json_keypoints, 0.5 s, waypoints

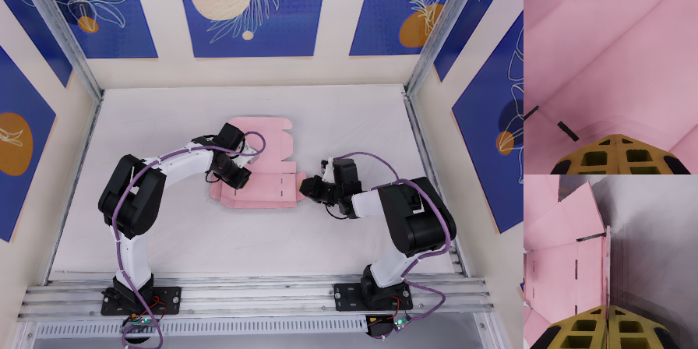R 325 -142 19, 49 62 -61, -2 -69 -72, 1. L 342 45 34, 14 -34 -93, -66 -73 16, 0. Camera -179 -11 955, 51 -1 -86, -2 -100 0
{"right": {"points": [265.8, -216.2, 92.3, 325.4, -134.9, 26.4, 324.9, -149.4, 11.3]}, "left": {"points": [324.3, 85.5, 145.6, 335.0, 37.7, 35.6, 348.2, 52.3, 32.3]}}

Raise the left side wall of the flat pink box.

{"right": {"points": [265.8, -216.1, 92.4, 325.4, -135.0, 26.2, 324.9, -148.9, 11.8]}, "left": {"points": [325.1, 84.5, 123.1, 336.8, 36.4, 13.3, 350.3, 50.8, 10.2]}}
